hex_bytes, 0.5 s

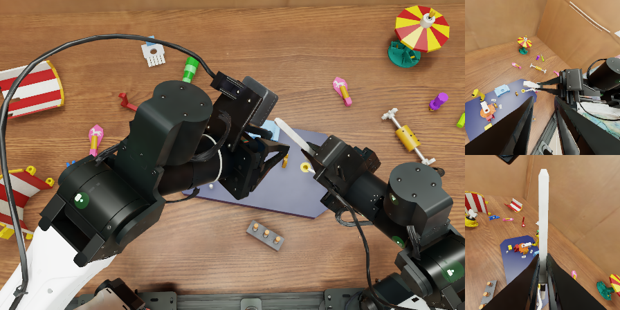R 122 584 212, -61 34 71, 63 -33 70, 9. L 53 490 187, 77 52 37, 59 -39 -71, 32. Camera 886, 0 94 33, 100 0 0

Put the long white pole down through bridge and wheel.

85B7D67E8825843794FFF800800800800800800A4E
